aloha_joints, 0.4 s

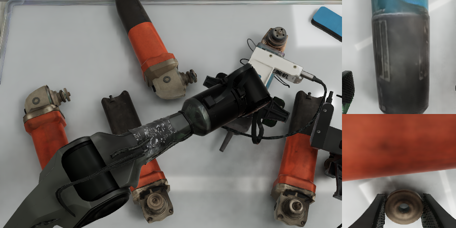R joints -10 94 -32 12 29 -88, 225 -326 25, 5 9 -99, 93 -38 1, 30. L joints -57 137 -121 14 60 -35, 338 -142 101, 31 -17 -94, -47 -88 0, 85. Camera 3 2 886, 37 1 -93, -1 -100 -1
[-0.995, 2.395, -2.115, 0.241, 1.050, -0.614, 0.85, -0.169, 1.642, -0.561, 0.210, 0.504, -1.544, 0.30]

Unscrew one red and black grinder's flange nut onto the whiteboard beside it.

[-0.997, 2.395, -2.113, 0.245, 1.058, -0.624, 0.85, -0.180, 1.653, -0.549, 0.232, 0.492, -1.566, 0.42]
